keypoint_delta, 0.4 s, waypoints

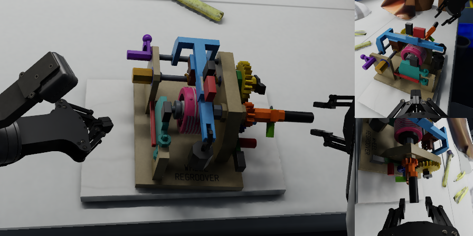R 343 584 442, -69 55 47, -4 -67 74, 37. L 11 582 387, 82 34 47, 49 0 -87, 0. Camera 750, 16 81 57, 98 -19 0

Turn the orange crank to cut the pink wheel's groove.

R480509513505511489503509499 L500500500
